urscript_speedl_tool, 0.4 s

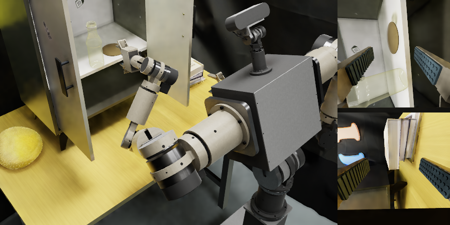R 186 1128 1534, -65 17 74, 12 98 -13, 76. L -191 890 1398, -38 39 84, 16 92 -36, 65. Base. Camera 1248, 0 65 76, 100 0 0

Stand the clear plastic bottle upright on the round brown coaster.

speedl(in_tool([0.000, 0.000, 0.000, 0.00, 0.00, 0.00]), a=5) # right
rq_move(0) # right
speedl(in_tool([-0.001, -0.001, -0.032, -0.01, 0.00, 0.00]), a=5) # left
rq_move(34) # left
set_base([0.000, 0.000, 0.000])
